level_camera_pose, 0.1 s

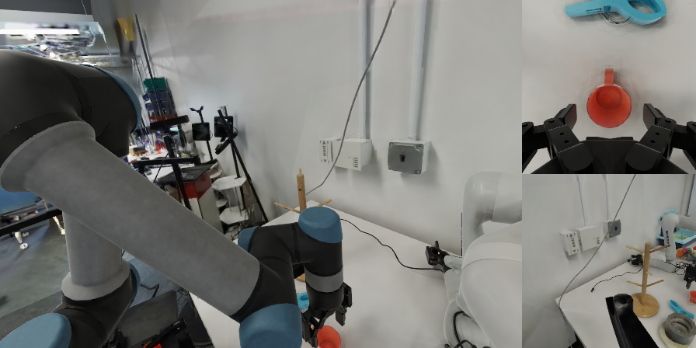R 77 511 341, 0 100 0, 87 0 49, 76. Camera 576, -5 32 95, 99 15 0
R519628335500600500587500549076

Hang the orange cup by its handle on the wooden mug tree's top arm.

R519629335500600500587500549076
